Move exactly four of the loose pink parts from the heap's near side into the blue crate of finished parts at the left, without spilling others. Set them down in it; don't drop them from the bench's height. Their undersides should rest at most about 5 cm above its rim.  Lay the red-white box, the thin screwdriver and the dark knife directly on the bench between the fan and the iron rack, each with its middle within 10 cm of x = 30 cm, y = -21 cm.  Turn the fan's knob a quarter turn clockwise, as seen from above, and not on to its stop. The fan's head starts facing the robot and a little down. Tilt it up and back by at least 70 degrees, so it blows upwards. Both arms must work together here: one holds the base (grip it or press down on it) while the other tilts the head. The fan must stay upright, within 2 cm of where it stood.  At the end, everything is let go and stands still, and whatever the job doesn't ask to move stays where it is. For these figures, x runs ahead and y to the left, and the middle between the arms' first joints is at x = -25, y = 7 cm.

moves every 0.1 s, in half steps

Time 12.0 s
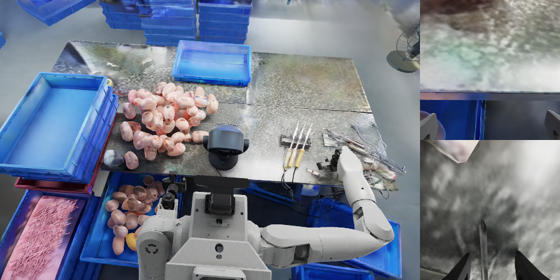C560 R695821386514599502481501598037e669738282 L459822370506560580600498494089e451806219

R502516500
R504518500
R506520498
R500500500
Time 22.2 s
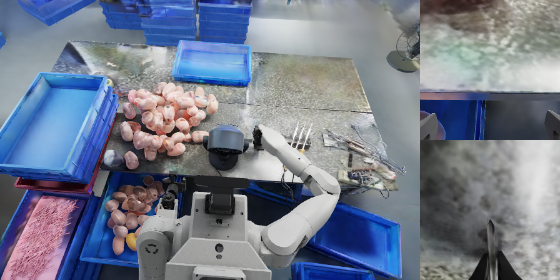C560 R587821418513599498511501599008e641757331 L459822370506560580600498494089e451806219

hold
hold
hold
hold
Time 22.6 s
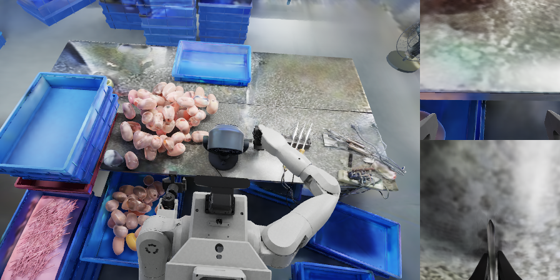C560 R587821418513599498511501599008e641757331 L459822370506560580600498494089e451806219

hold
hold
hold
hold
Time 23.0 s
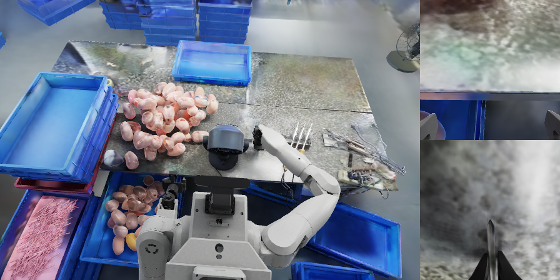C560 R587821418513599498511501599008e641757331 L459822370506560580600498494089e451806219

hold
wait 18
R500500500500500500518
R500500500500500500518
R500500500500500500515
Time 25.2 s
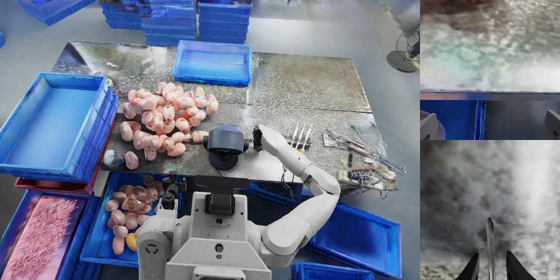C560 R587821418513599498511501599023e641757331 L459822370506560580600498494089e451806219

hold
hold
hold
hold
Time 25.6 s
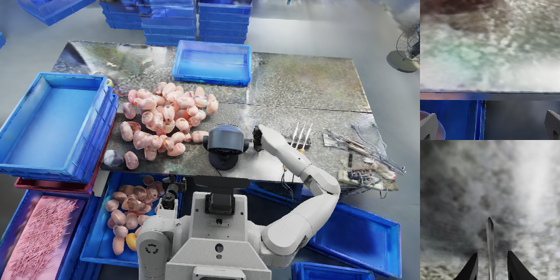C560 R587821418513599498511501599024e641757331 L459822370506560580600498494089e451806219

R500488500
R500476500
R500458500
R504440504
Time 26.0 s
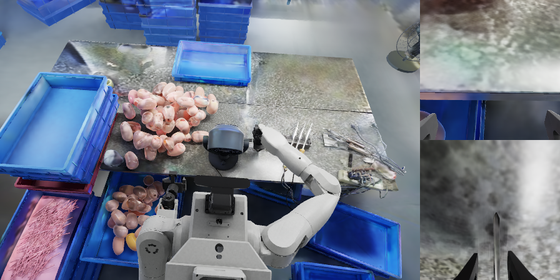C560 R586817417513599496511502599024e642754331 L459822370506560580600498494089e451806219

R524412500504504504500e534438494
R540390493504508506500e547426481
R581386484509516513500
R613398478513522519500
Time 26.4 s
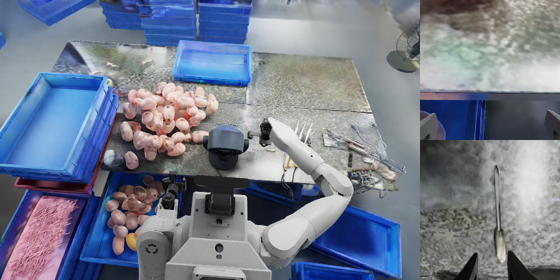C560 R593796416505600500517499599024e650744326 L459822370506560580600498494089e451806219

R641444460512528523507e585462378
R658484441510532525507e582468356
R668506434510538527507e577472344
R680504433514542527500e568468335
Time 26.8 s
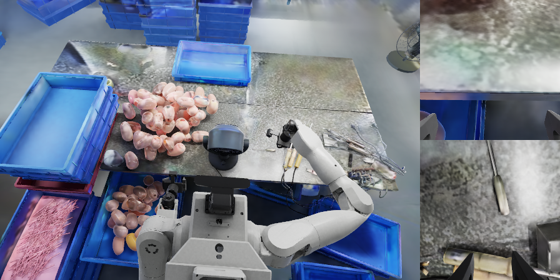C560 R614792410491599507533496594032e661740307 L459822370506560580600498494089e451806219

R696498438518550527505e562456333
R708502435520558525500e554446332
R716506434520566523506e545436338
R724506436519572519500e535428351
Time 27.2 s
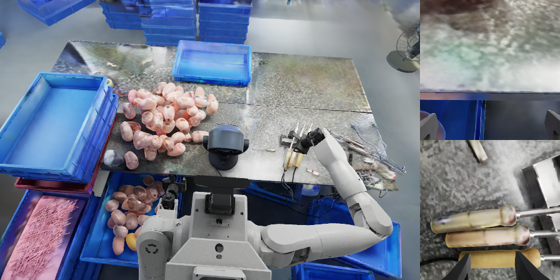C560 R638791404481596521557493582038e669734287 L459822370506560580600498494089e451806219

R728504438519578515505e526422366
R727500444519582511500e518422384
R723492452519586507505e511430405
R710480463518582503500e505444431
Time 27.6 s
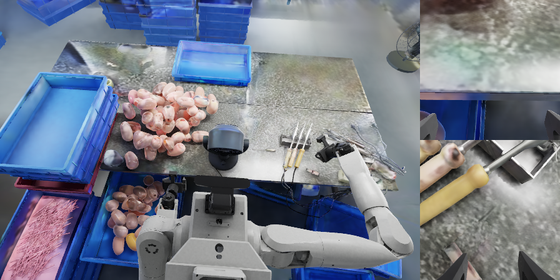C560 R672791397488591539587491548043e672724270 L459822370506560580600498494089e451806219

R690486470514582501506e503458454
R684514461508588501500e500472470
R689528456504594500505e501484484
R686514461504592498500
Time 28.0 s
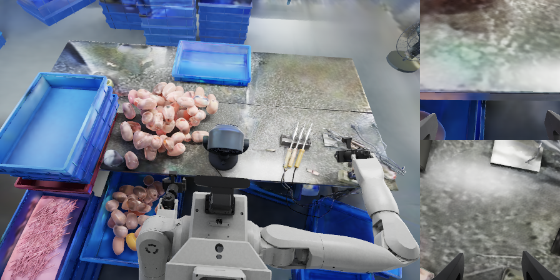C560 R702792393510588547599490498048e672720266 L459822370506560580600498494089e451806219

R660502470504580498505
R629500483504566498500
R582510498504544500500
R542522505504526502500
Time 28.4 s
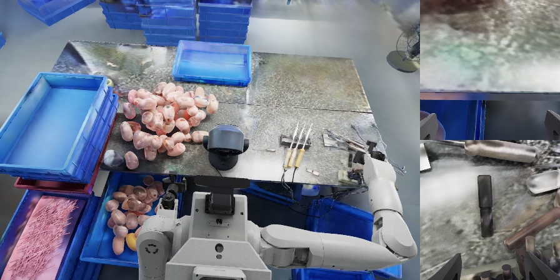C560 R726792389531587540589489456052e672722268 L459822370506560580600498494089e451806219

R515518507502512502500
R504508506
hold
hold
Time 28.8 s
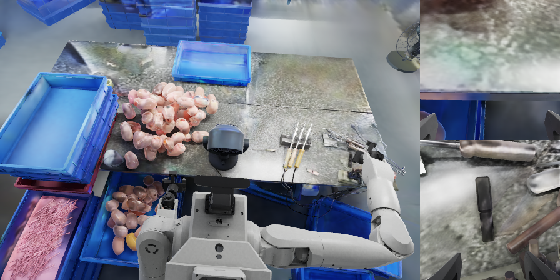C560 R727794390531587539588490454052e672724270 L459822370506560580600498494089e451806219

hold
hold
hold
hold
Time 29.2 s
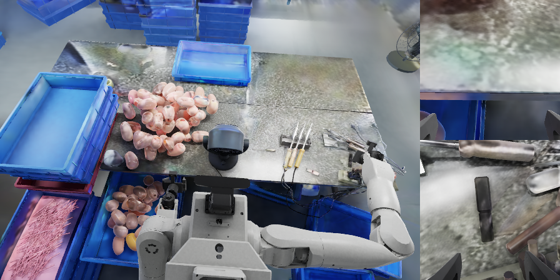C560 R727794390531587539588489454052e672724270 L459822370506560580600498494089e451806219

hold
hold
hold
hold
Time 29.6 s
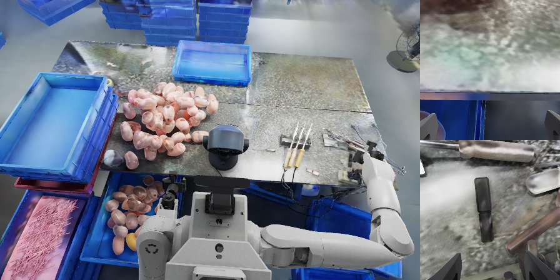C560 R727794390531586539588489453052e672724270 L459822370506560580600498494089e451806219

hold
hold
hold
hold
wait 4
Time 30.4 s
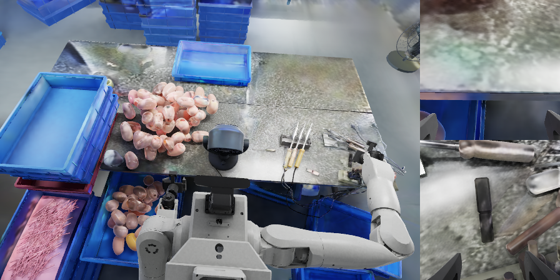C560 R727794390531586539588489453052e672724270 L459822370506560580600498494089e451806219

hold
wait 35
R507514514
R514528529500498500500
R522552551500496500500
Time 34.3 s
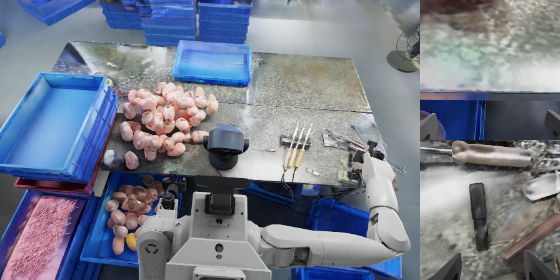C560 R731797393532586540588489454052e671728274 L459822370506560580600498494089e451806219

R521568569502494502500
R519582565
R512588559502496504500
R507574538
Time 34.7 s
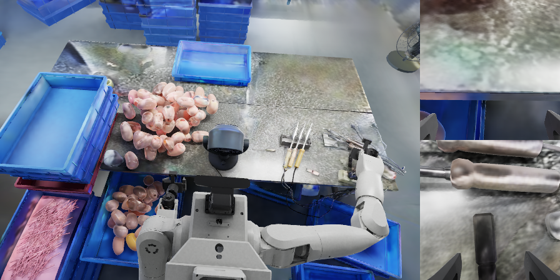C560 R735811404530586542589491456052e667741288 L459822370506560580600498494089e451806219

R503560516
R500540504
R506530496
R506522494
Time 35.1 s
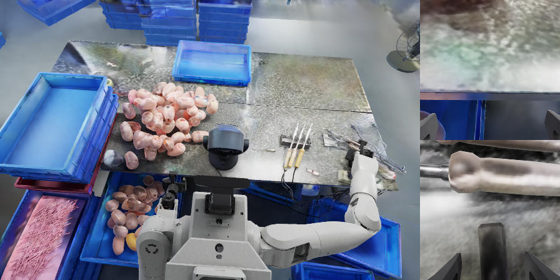C560 R735818406529585543589492456052e665745293 L459822370506560580600498494089e451806219

R502522494
R500522496
R498522498
R498514498498500500460
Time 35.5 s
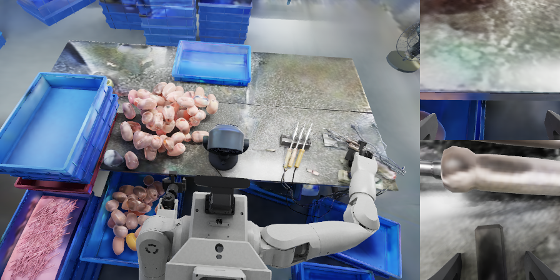C560 R735820406529585543589492456045e665746293 L459822370506560580600498494089e451806219

R500510496498500500460
R500508494498500498461
R500506494498500498477
R502506494498500500477
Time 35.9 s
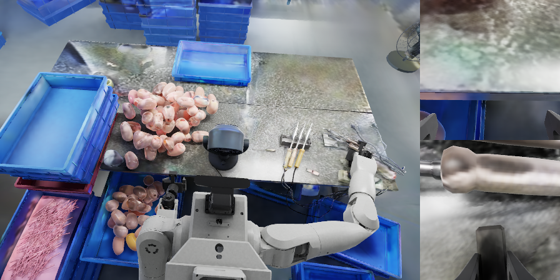C560 R735820406530585543589491455023e664746294 L459822370506560580600498494089e451806219

R500506494498498500477
R500506494
R500506494
R500506494
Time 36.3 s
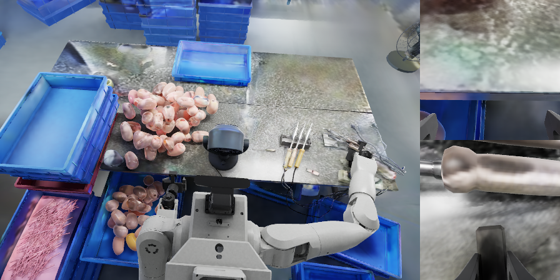C560 R735820406529585544589492456023e664746293 L459822370506560580600498494089e451806219

R502506496
R502504496
R498504498
R500504498
R498504498
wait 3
R498474498
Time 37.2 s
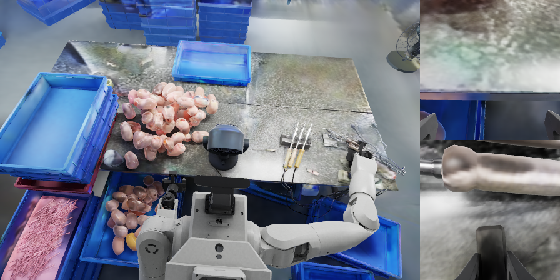C560 R735820406530585543589491456023e665746293 L459822370506560580600498494089e451806219

R498446498
R482404501502494502490
R480362507508488499490
R448358508510474497490
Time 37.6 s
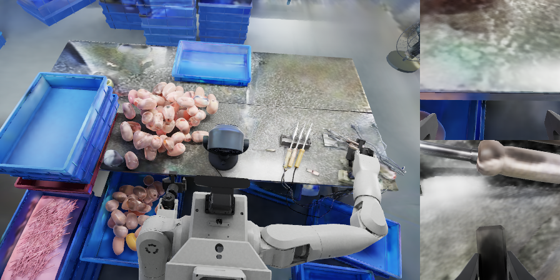C560 R728809404525588541593490464023e668739286 L459822370506560580600498494089e451806219

R421366512514462497490
R384412508512450497490
R368444507512446497490
R356470508510442499490
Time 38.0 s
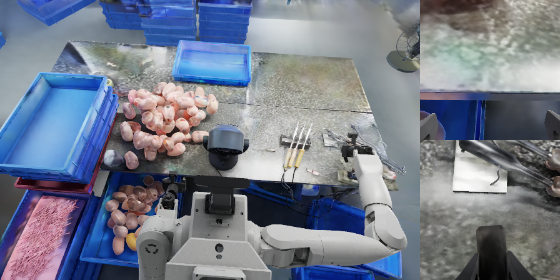C560 R705795405509585552600491496023e671728274 L459822370506560580600498494089e451806219

R354480506510442501490
R358480506510444499490
R356478506508442501490
R358476508508442501490
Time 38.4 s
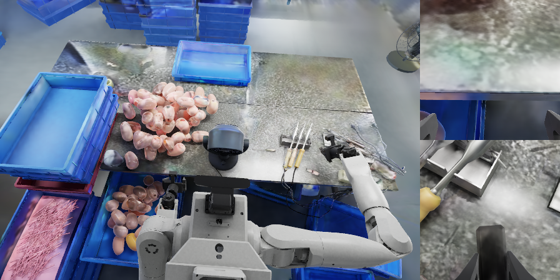C560 R675796404487584553593492536023e672725271 L459822370506560580600498494089e451806219

R356476510508444501490
R352478511506442500490
R348478511504442500490
R343476515506442502490
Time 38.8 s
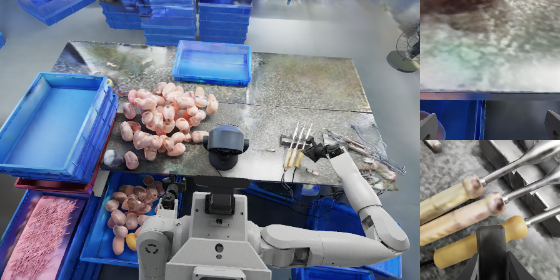C560 R647798402468585542572493569023e671728274 L459822370506560580600498494089e451806219

R341472517506440502490
R345472517506440500490
R343472519506442500490e480566564
R345492517506444500490e473578568
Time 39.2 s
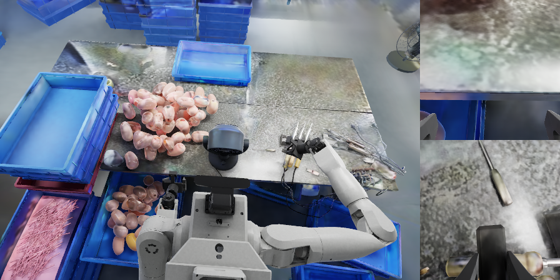C560 R621795404457585529543491590023e669737284 L459822370506560580600498494089e451806219

R340520509504440498490e465588577
R357576496500446500490e461590569
R374602499500456502490e458588561
R426588503502476504490
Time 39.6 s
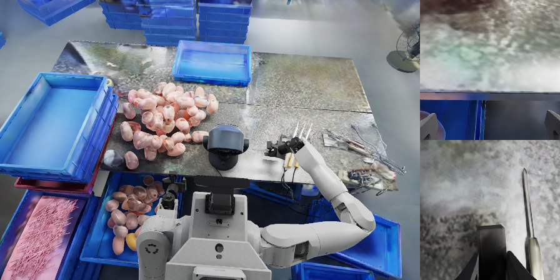C560 R597810403451586514514492599023e663751294 L459822370506560580600498494089e451806219

R470566506502490502490
R503534512
R507514516
R501500516506498502490
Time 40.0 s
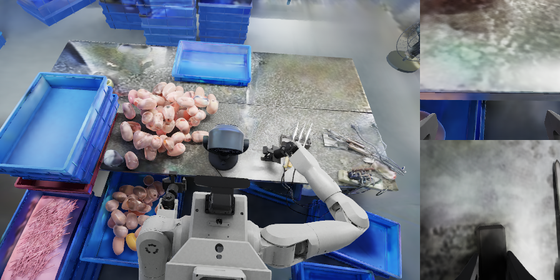C560 R596820402451587512512493599023e661756295 L459822370506560580600498494089e451806219

R499500514
R501494512
R503492510
R503492510
R503492510
R503492510
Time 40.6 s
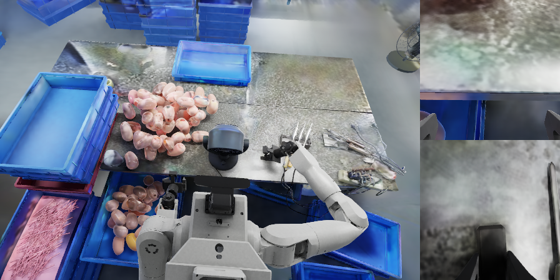C560 R596820403451586513512492599023e660756296 L459822370506560580600498494089e451806219

R503492510
R503492508
R502494506
R500494504
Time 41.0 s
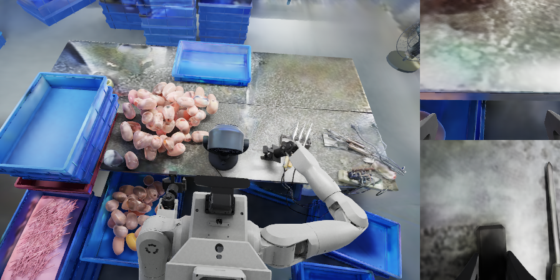C560 R596820403451586514511491599023e660756296 L459822370506560580600498494089e451806219

R500494502
R500496502
hold
hold
R500498500500500502518
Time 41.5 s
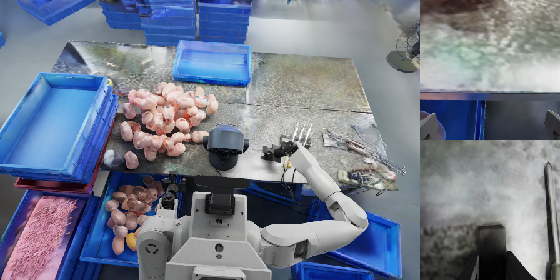C560 R596820404451586514511490599023e660756296 L459822370506560580600498494089e451806219

R500498500500500502518
R500500500500500500516
hold
hold
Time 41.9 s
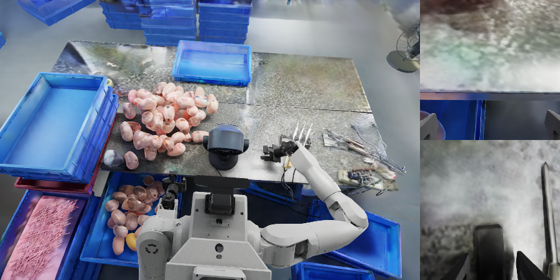C560 R596820404451586515511490599039e660756296 L459822370506560580600498494089e451806219

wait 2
R500486498
R500476498
R500458498
R504440502
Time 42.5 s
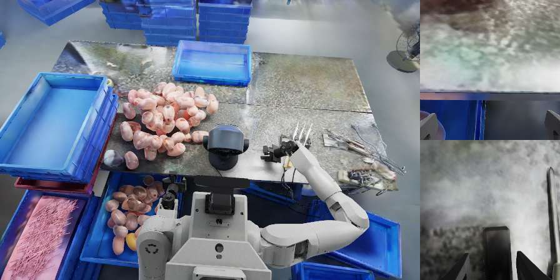C560 R596817402451586513511492599039e661754295 L459822370506560580600498494089e451806219

R516402503500502498500
R526380500500504496500
R552386492501506490500
R573408485499508484500
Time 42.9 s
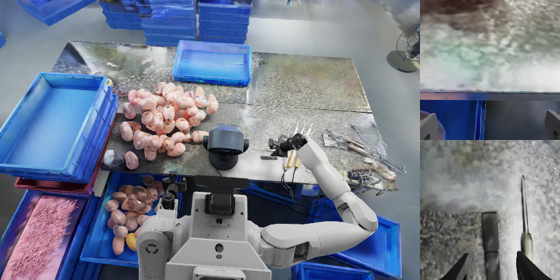C560 R602796401454588513513492599039e665746293 L459822370506560580600498494089e451806219

R606448468494510476507
R628476463492512471507
R641486456490514469508
R647488451490516469500
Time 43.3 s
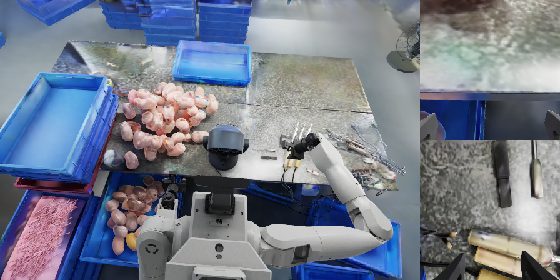C560 R625791393473596510518495598047e669736285 L459822370506560580600498494089e451806219

R649484455490518469506
R651482453490518469500
R637484458490518473505
R625486459488516475500
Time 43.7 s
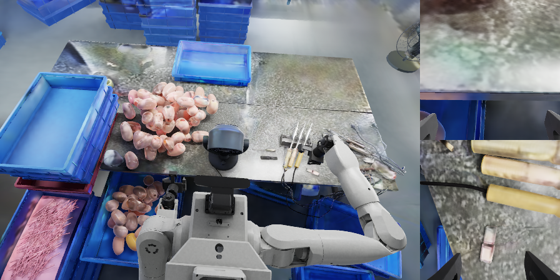C560 R653789385493600504528498596053e671728276 L459822370506560580600498494089e451806219

R592500471493512482500
R559512482495508488500
R527514490498504494500
R508506497
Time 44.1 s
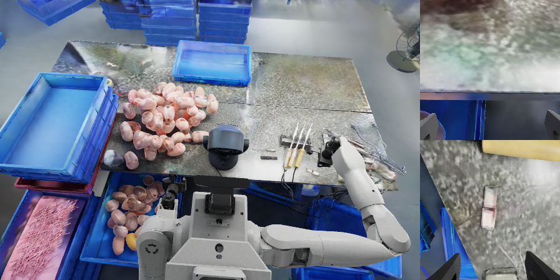C560 R663789382501600501533499594053e671726274 L459822370506560580600498494089e451806219

hold
hold
R504524498500502500500
R506544496500506502500
R509574489498510502500
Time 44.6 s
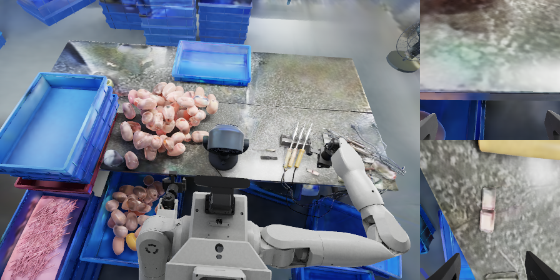C560 R665794382501600502535498594053e671726274 L459822370506560580600498494089e451806219

R513594485498512504500
R509600487500510502500
R505600488498510502500
R500578494498506502500
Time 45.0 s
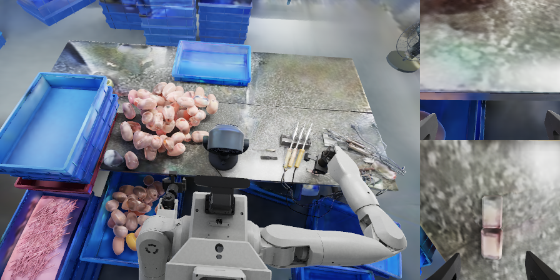C560 R667812380500600502542498591053e671730274 L459822370506560580600498494089e451806219

R498562498
R496542500
R498532500
R496524502
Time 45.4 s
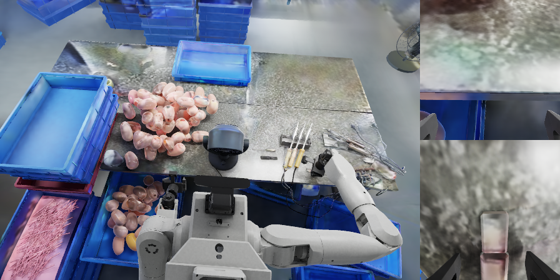C560 R667820380500600502542498591053e670733276 L459822370506560580600498494089e451806219

R498520502
R496518500
R496518498
R496512498500500502460
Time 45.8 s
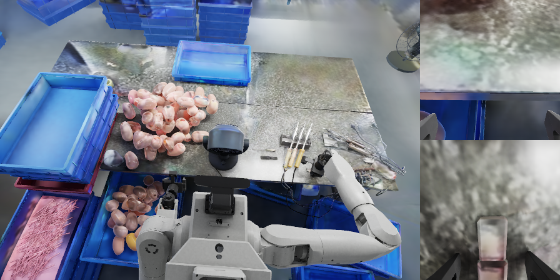C560 R667821380499600501543499590047e670733276 L459822370506560580600498494089e451806219

R496512498500500502460
R500512500502498500460
R498508498500498500478
R498508496500500500478
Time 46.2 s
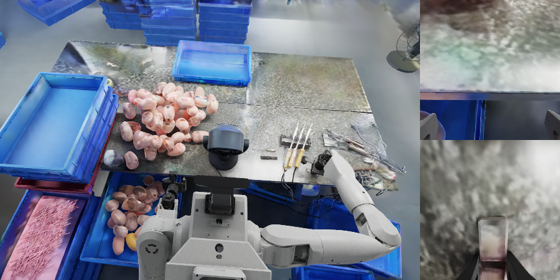C560 R667821380499600502542498591022e670733276 L459822370506560580600498494089e451806219

R498508496500500500478
R500508496
R500508496
R500508496
R500508496
R498508496
R498508496
R498508498
R500508496
R498482496
R498456496
R494414500
R496382504500500498490
R477366518504496498490
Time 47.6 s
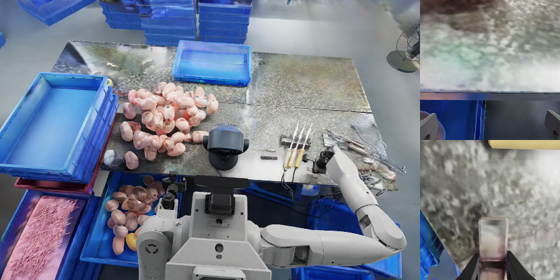C560 R664807378498600499541502591022e671729274 L459822370506560580600498494089e451806219

R457376517506492498490
R421424516504488500490
R399460517502484500490
R375486521500480500490
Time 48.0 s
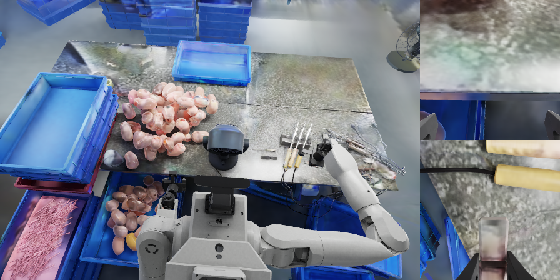C560 R650793381500600501534499594022e671728276 L459822370506560580600498494089e451806219

R357496524500478502490
R350498527502478502490
R352494529502478502490
R356494526502478502490e473566574
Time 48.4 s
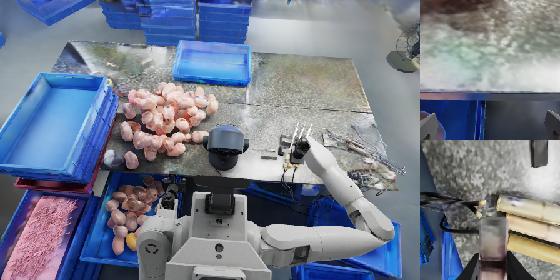C560 R623793385500600500521500598022e668737286 L459822370506560580600498494089e451806219

R356494528502478502490e468564579
R373522521502482502490
R393548514500484502490
R429572515502490502490
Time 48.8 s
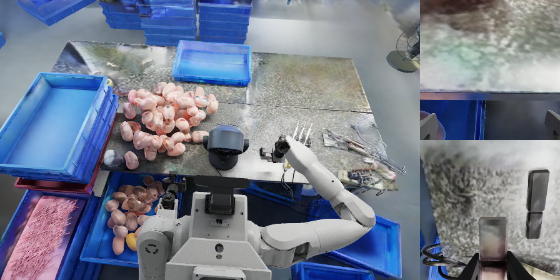C560 R600799388499600502509499600022e662748298 L459822370506560580600498494089e451806219

R453596511500494502490
R478596502
R490584495
R496552498e496510500
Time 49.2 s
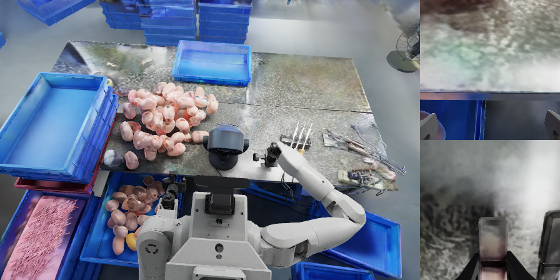C560 R596817388498600500508500600022e659756300 L459822370506560580600498494089e451806219

R498532502e498502502
R500514506
R501504510
R500502506
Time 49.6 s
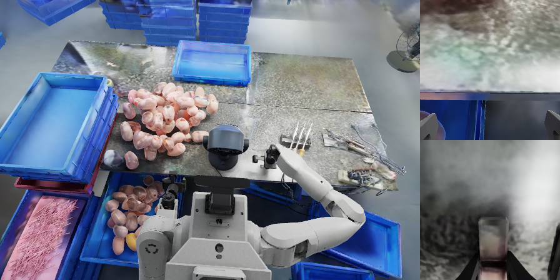C560 R596821388499600500508500600022e659756300 L459822370506560580600498494089e451806219

R496500504
R498496504
R498496504
R498496504
R498496504
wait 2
R500500500502500500518
R500500500500500500518
R500500500500500500516
